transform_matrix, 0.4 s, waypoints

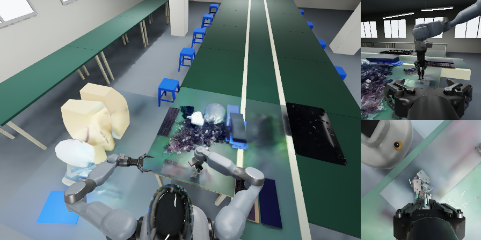R 451 -155 26, -1 0 -100, 86 51 -1, 16. L 438 193 183, 0 -98 -17, -100 0 0, 103. Camera -45 -37 1284, 64 2 -77, 1 -100 -2
right matrix: -0.513 0.858 -0.007 0.451 0.858 0.513 0.002 -0.155 0.006 -0.005 -1.000 0.026; gripper: 0.016
left matrix: -0.002 -1.000 0.003 0.438 -0.173 -0.003 -0.985 0.193 0.985 -0.003 -0.173 0.183; gripper: 0.103

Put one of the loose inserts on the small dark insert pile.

right matrix: -0.514 0.858 -0.003 0.452 0.858 0.514 -0.005 -0.157 -0.003 -0.006 -1.000 0.025; gripper: 0.015
left matrix: -0.003 -1.000 0.004 0.438 -0.172 -0.004 -0.985 0.193 0.985 -0.004 -0.172 0.184
